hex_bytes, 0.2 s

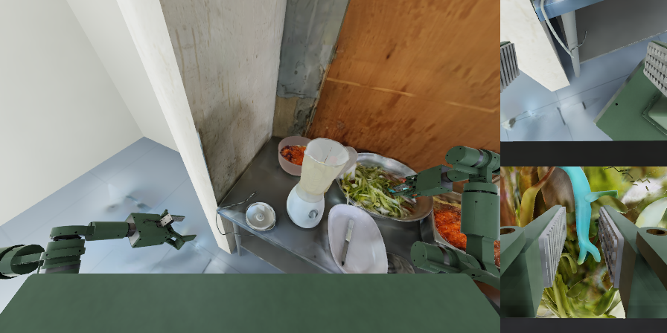R 687 661 453, 1 93 38, -41 35 -84, 24. L -237 644 269, 44 82 37, 64 0 -77, 85. Base. Head 0 48. Camera 804, 0 74 68, 100 0 0

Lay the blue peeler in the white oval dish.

7FB7FA860800800800B8F800800800800800800004800800800800800
